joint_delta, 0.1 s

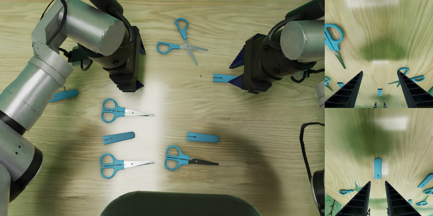R joints -44 -29 18 -62 -59 81 15, 434 -157 45, 2 34 -94, -100 5 0, 31. L joints -56 21 -36 -55 59 77 -29, 440 49 44, -1 -26 -97, 100 -2 0, 73. Camera 137 -8 1136, 19 1 -98, 3 -100 0

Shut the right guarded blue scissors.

R500500500500500500500501 L500494494493473468482501
